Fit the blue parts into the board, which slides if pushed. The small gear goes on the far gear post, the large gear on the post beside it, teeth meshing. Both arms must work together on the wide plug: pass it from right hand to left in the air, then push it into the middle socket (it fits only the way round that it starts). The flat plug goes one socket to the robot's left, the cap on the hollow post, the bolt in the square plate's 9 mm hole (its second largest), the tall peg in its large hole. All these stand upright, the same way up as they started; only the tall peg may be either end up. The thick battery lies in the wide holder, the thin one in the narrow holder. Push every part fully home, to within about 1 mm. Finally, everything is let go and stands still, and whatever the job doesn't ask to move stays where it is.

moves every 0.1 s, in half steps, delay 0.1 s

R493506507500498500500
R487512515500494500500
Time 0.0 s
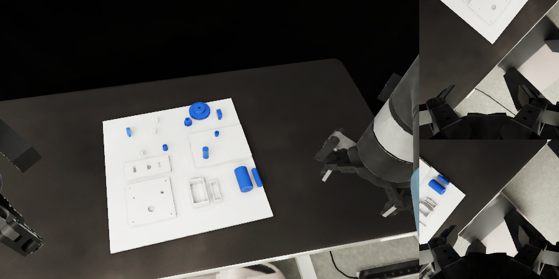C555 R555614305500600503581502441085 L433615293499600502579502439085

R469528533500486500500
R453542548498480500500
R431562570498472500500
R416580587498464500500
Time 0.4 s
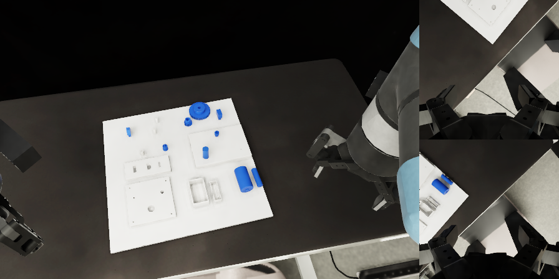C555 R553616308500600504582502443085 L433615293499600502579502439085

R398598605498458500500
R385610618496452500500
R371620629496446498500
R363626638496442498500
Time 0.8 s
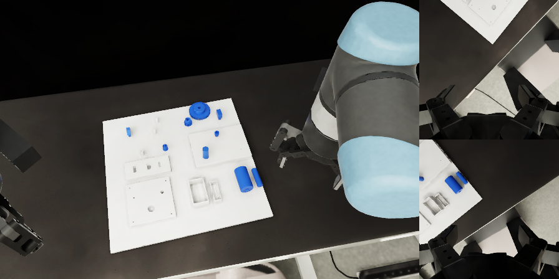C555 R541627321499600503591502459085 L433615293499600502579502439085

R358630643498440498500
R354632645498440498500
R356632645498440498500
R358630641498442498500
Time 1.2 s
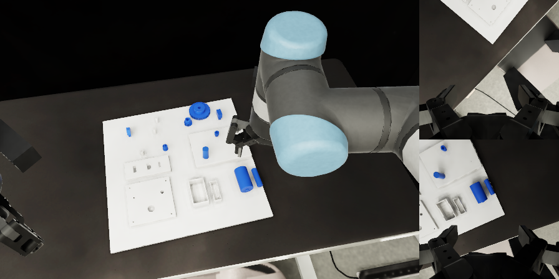C555 R525641339499600502598501482085 L433615293499600502579502439085

R367624634496444500500
R374616627496448500500
R389604612496454500500
R400592599498458500500
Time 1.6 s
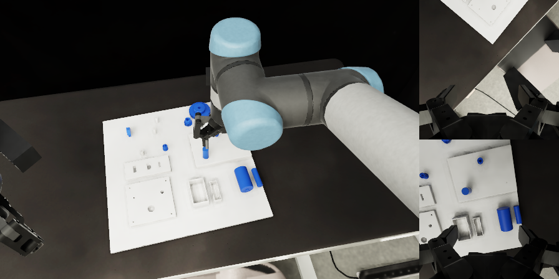C555 R509656355500600501600500505085 L433615293499600502579502439085

R423574575498468500500
R440558557498474500500
R460540536500484500500
R476524520500490500500
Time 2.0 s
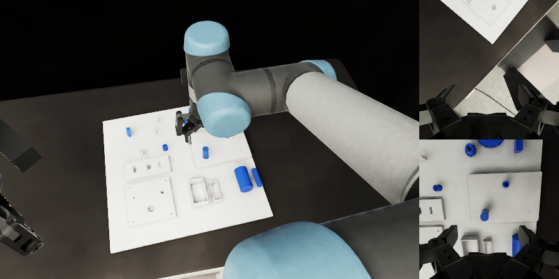C555 R499665366500600500598500520085 L433615293499600502579502439085

R485516511
R492510503
R496506502
R498506500
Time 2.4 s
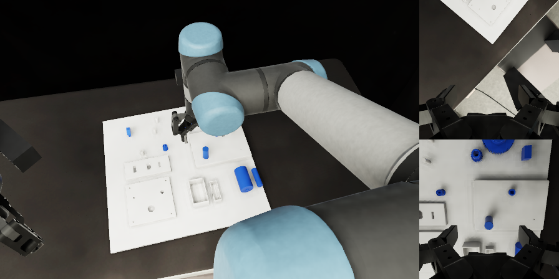C555 R497666368500600501597500523085 L433615293499600502579502439085

R498504498
hold
hold
hold
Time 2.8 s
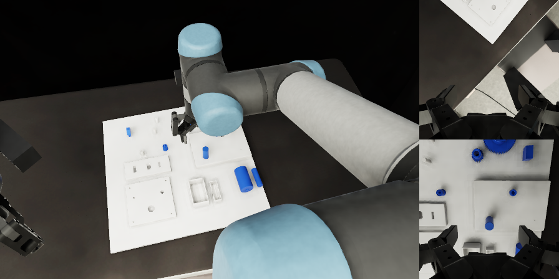C555 R497667368500600500597500523085 L433615293499600502579502439085

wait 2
R505500494498500500460
R507500491498500500460
R509508485498500500460
R512516483500500500460
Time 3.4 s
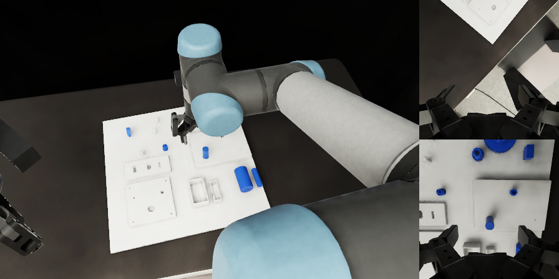C555 R497667367500600500597500523077 L433615293499600502579502439085

R509522485500500500460
R509526491500500500472
R507530495500500500484
R506534497500500500485
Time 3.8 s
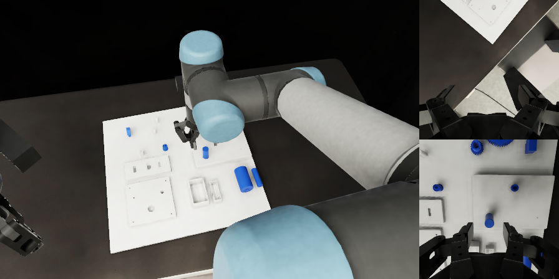C555 R497670365500600500597500524036 L433615293499600502579502439085

R506542497
R504548498
R504550498
R504552498
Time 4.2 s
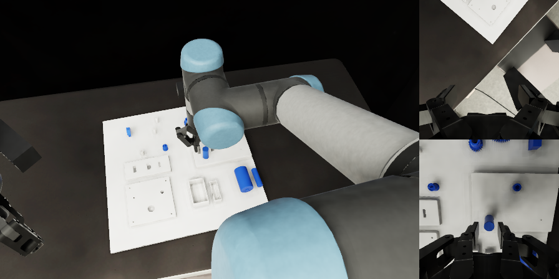C555 R498674365500600500597500524028 L433615293499600502579502439085

R504544500
R504538502
R502526504
R501516506
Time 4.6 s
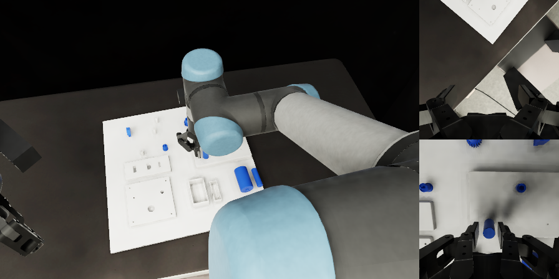C555 R498679365500600500597500524028 L433615293499600502579502439085

R502510504
R502506504
R502502504
hold
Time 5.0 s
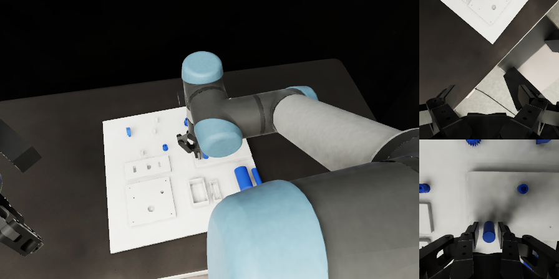C555 R498681365500600499597500524028 L433615293499600502579502439085

R502498502
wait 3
R502498502502502500472
R502498502502502500472
R502498502500502500472
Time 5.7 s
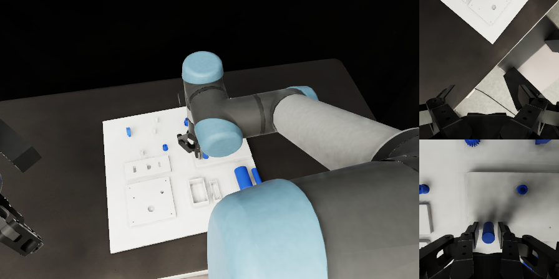C555 R498681366500600500597500523027 L433615293499600502579502439085

R500500500500500500473
R500500498500500500485
R500500498500500500485
R500498498500500500485
R500494500
R498488500
R498482502
R498472504
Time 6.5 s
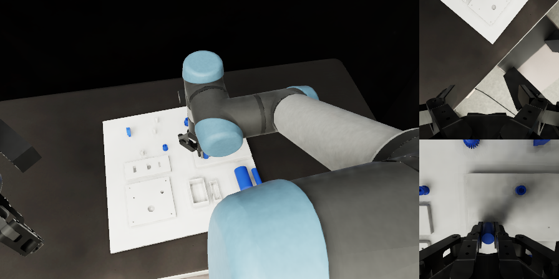C555 R498681366500600500597500523015 L433615293499600502579502439085

R498464504
R498458504
R498452504
R496456500
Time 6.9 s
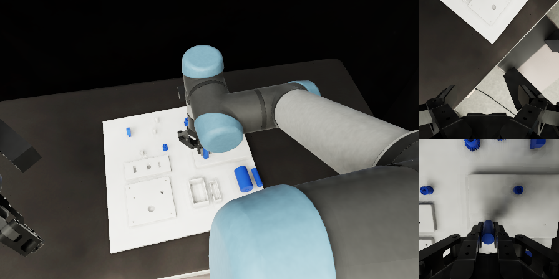C555 R498677366500600500597500523015 L433615293499600502579502439085

R494460495
R477470472
R456480450
R425486417
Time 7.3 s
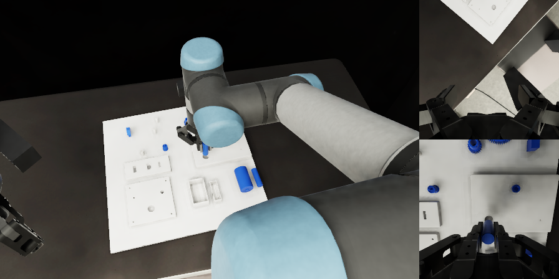C555 R497673365500600500597500523015 L433615293499600502579502439085

R400492388
R380496366
R365498351
R368510347
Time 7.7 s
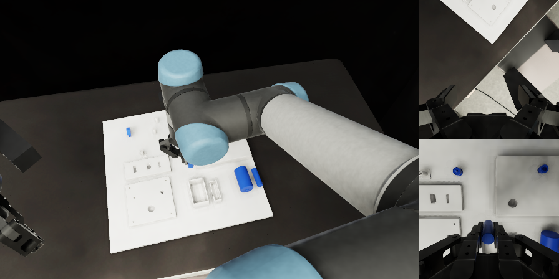C555 R487672354500600500597500523015 L433615293499600502579502439085

R374524348
R395536374
R417544398
R442536434
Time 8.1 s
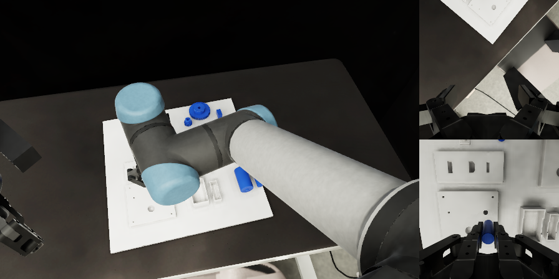C555 R472674336500600500597500523015 L433615293499600502579502439085

R461526462
R476518482
R485512491
R492508495
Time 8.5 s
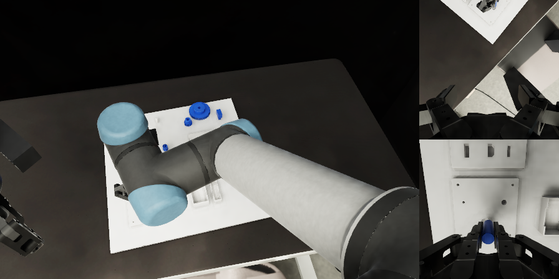C555 R466677331499600500597501523015 L433615293499600502579502439085

R494506497
R496506498
R496504500
R496502500
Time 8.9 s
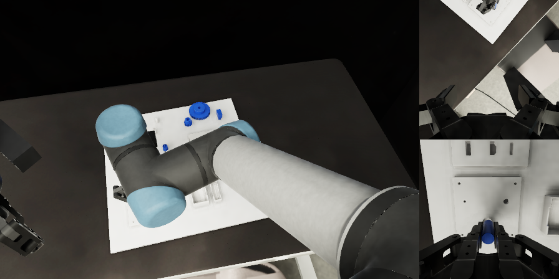C555 R466678330500600500597500523015 L433615293499600502579502439085

hold
hold
hold
hold
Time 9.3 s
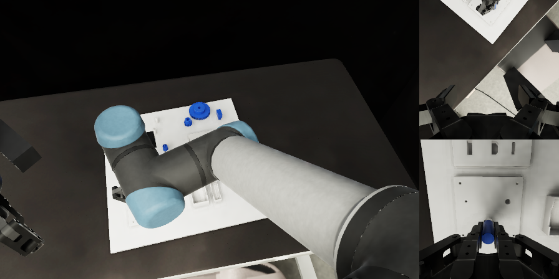C555 R465678330499600500597500523015 L433615293499600502579502439085

hold
R502500500
R502502500
hold
R502504500
R502504498
R502506498
R502506498
R502508498
R502508498
R502508498
R502508496
R502508496
R502508496
R502506498
R502504500
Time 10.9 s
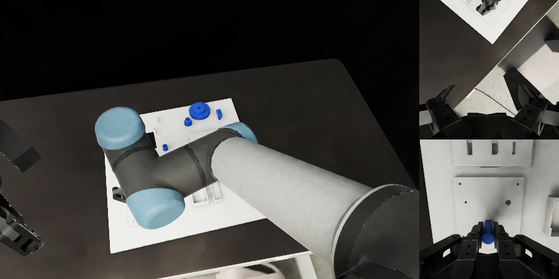C555 R465679330499600500597500523015 L433615293499600502579502439085

R500504500
hold
hold
hold
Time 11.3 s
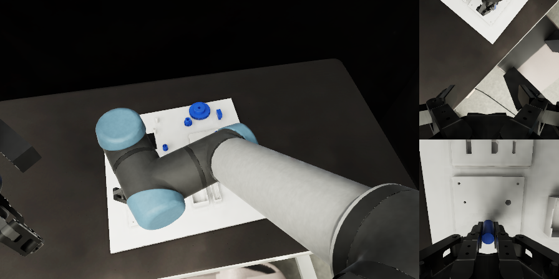C555 R465679330500600500597500523015 L433615293499600502579502439085

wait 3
R502506500
R502512498
R502512500
R500510500
R500506502
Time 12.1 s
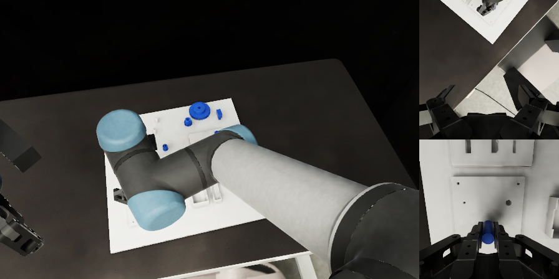C555 R465680330500600500597500523015 L433615293499600502579502439085

R500504500
R500502500500500500514
R500500500500500500512
R500500500500500500512
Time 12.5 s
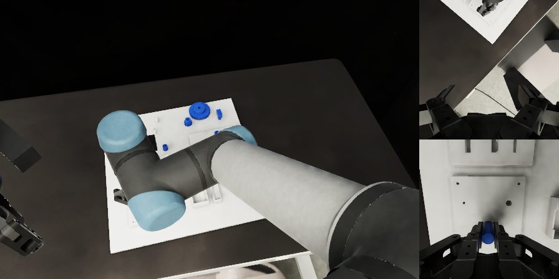C555 R465681330500600500597500523015 L433615293499600502579502439085

R500500500500500500512
R498484504
R495470506
R495444506
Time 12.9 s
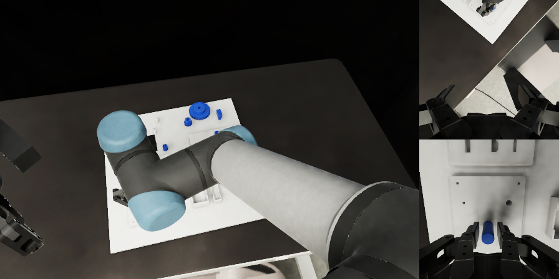C555 R465681330500600500597500523027 L433615293499600502579502439085

R495422508
R504422504502500500514
R512428503502500500514
R541448512502500500514
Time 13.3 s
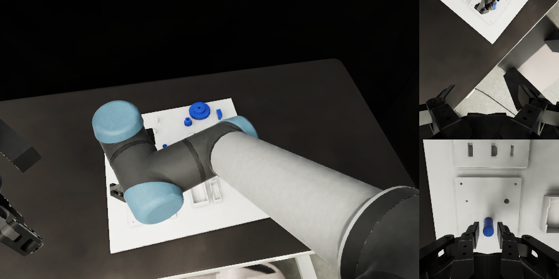C555 R465676330500600499597500523027 L433615293499600502579502439085

R570464523502498500513
R613476539
R648484550
R679488559
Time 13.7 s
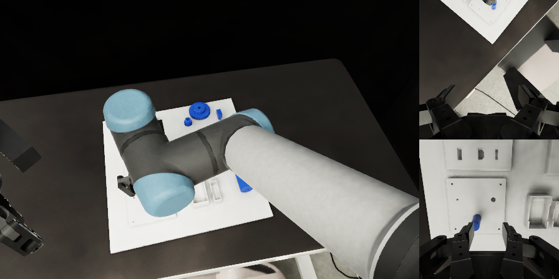C555 R473671332500600499597500523041 L433615293499600502579502439085

R701490565
R707490568
R709492568
R689500560
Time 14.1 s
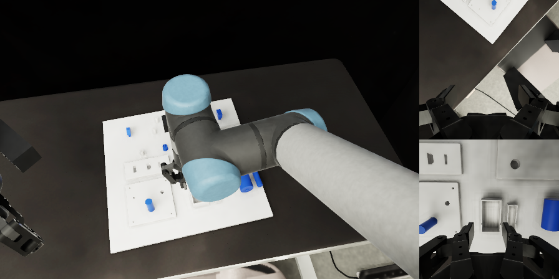C555 R495670340500600499597500524041 L433615293499600502579502439085

R672508554
R629520540502498500500
R592528529
R556524519
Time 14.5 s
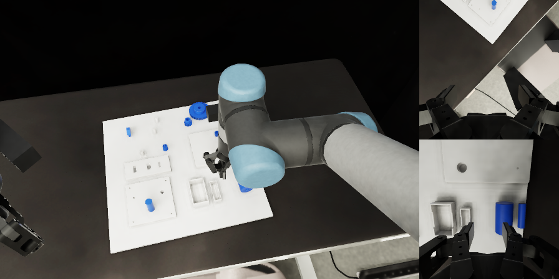C555 R516672346500600499597500524041 L433615293499600502579502439085

R531516511
R518510506
R508504503
R504500502
